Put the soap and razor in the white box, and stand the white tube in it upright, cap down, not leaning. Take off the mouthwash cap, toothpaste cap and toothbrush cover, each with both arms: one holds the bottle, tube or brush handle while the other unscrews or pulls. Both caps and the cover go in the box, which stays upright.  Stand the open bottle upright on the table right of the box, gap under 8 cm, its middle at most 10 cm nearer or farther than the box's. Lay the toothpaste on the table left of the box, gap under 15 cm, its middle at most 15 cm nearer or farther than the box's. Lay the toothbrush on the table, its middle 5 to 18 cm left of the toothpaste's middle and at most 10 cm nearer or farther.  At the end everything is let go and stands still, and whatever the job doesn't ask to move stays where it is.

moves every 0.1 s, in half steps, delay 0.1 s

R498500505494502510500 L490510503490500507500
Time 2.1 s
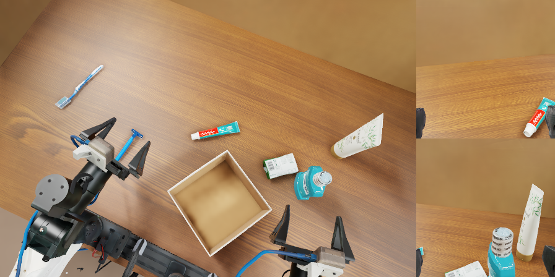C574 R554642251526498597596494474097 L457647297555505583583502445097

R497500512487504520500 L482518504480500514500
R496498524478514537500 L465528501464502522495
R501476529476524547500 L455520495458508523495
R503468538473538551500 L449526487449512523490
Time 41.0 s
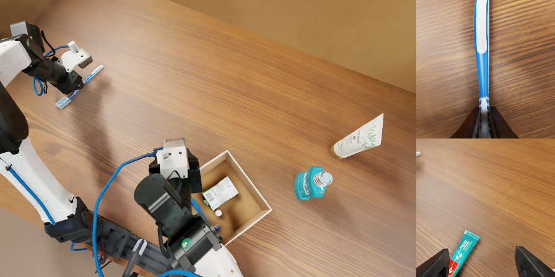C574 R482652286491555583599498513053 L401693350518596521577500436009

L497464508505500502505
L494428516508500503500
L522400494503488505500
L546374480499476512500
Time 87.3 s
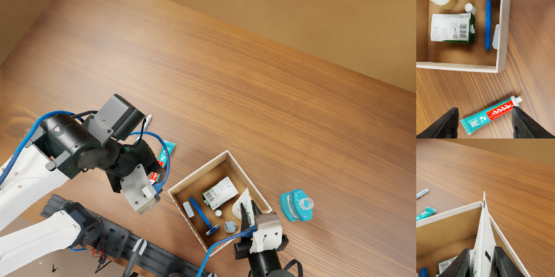C574 R522651256484534593598500517020 L471655271542589484425525439044

hold
hold
R503500501500502500535
R503500501500502500535
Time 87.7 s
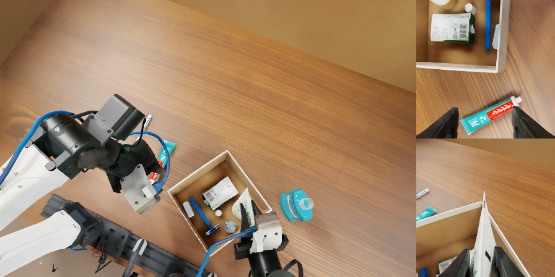C574 R522650256484533593598499518028 L471655271542589484425525439044

R502506499497502499519
R502508499
R499482489500500500500
R499458480504500500500
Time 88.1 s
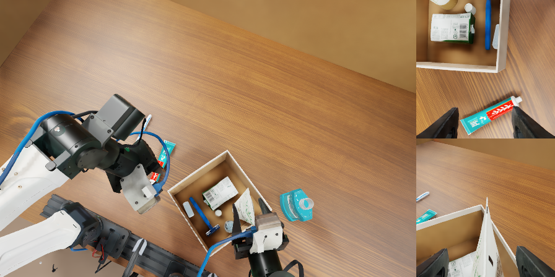C574 R522650256484533593598499518054 L471655271542589484425525439044

R506424457508500503500
R508394438511500504500
R509384431512500501500
R508386434513502498500
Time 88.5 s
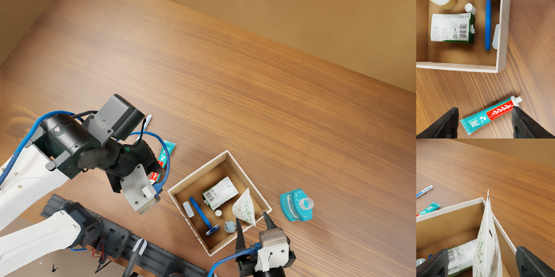C574 R523644248483536592598498519054 L471655271542589484425525439044

R518408455506508490500
R532428475501516484500
R540454492498524487500
R537472498497522495500
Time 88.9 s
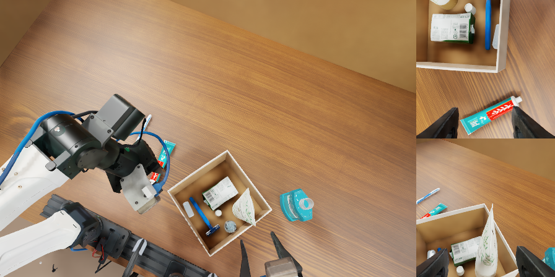C574 R524631240485537592598490520054 L471655271542589484425525439044

R529482499500518500500
R518482500501510502500
R511484499501508502500
R506484499
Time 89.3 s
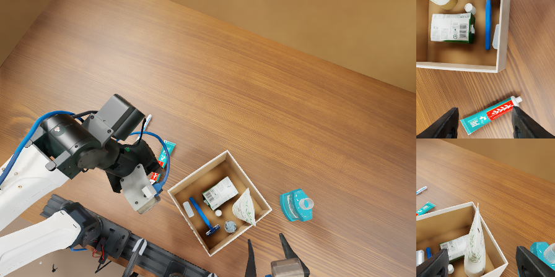C574 R527631240491537592598489514054 L471655271542589484425525439044

R505484497
R504484498
R502488499
R500494500
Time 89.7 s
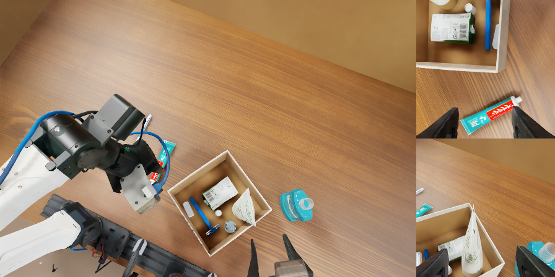C574 R528629239493537593599489512054 L471655271542589484425525439044

hold
hold
hold
hold
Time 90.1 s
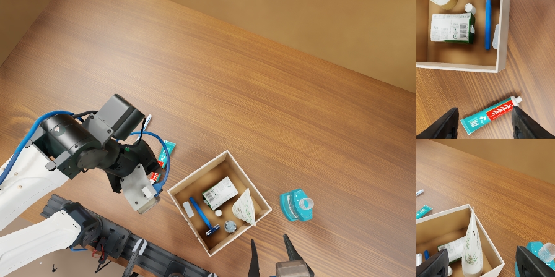C574 R528629239493537593599490512054 L471655271542589484425525439044

hold
hold
hold
hold
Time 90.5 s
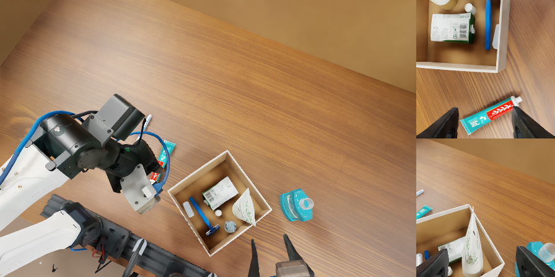C574 R528629239493537593599490512054 L471655271542589484425525439044

hold
hold
hold
hold
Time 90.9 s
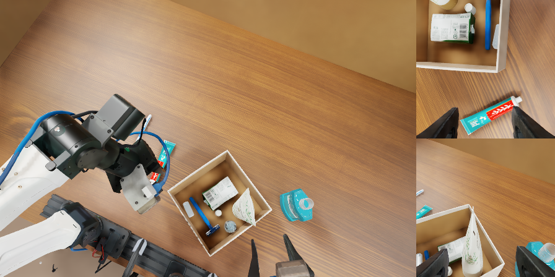C574 R528629239493537593599490512054 L471655271542589484425525439044

hold
hold
hold
hold
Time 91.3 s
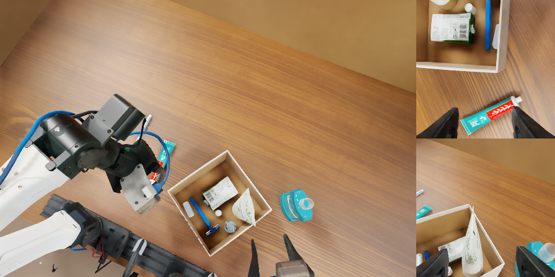C574 R528629239493537593599490512054 L471655271542589484425525439044

done
